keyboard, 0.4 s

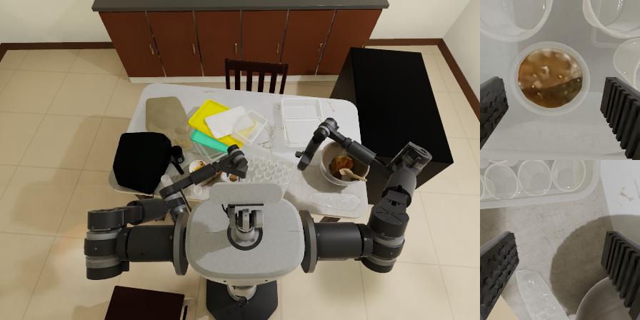R 323 1247 676, -7 100 4, 48 0 88, 57. L -34 1347 650, -1 100 0, 93 0 -36, 62. Camera 1399, 0 87 49, 100 0 0

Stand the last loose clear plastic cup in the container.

L> r17 x6
